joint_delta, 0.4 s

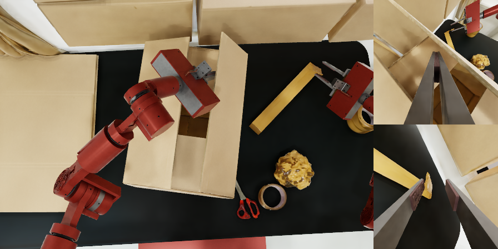R joints 140 -73 -68 -40 47 64 -116, 679 -406 89, 73 43 -53, 68 -42 60, 39. L joints -161 -106 135 -61 -44 78 -2, 591 -20 332, 36 -55 -75, -82 -57 2, 0. Camera 285 60 1221, 20 -1 -98, -4 -100 0

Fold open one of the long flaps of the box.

R488506498454496529529501 L499484503484518484469500
